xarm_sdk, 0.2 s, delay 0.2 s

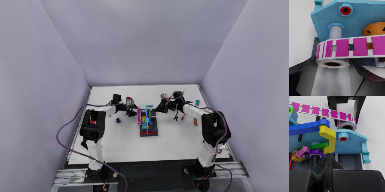R 379 -56 149, -1 98 -20, 100 1 -2, 0. L 418 80 83, 3 -96 -26, -100 -3 -2, 53. Camera -55 41 878, 62 -2 -79, -4 -100 0
right.set_servo_cartesian([379.3, -56.1, 148.8, -174.7, -78.6, 85.3])
right.set_gripper_position(0)
left.set_servo_cartesian([418.0, 80.1, 82.7, -175.9, -74.7, -92.5])
left.set_gripper_position(471)

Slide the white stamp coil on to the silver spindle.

right.set_servo_cartesian([379.0, -56.2, 148.6, -174.5, -78.6, 85.2])
left.set_servo_cartesian([416.5, 83.5, 82.9, -173.6, -74.7, -94.7])
left.set_gripper_position(364)
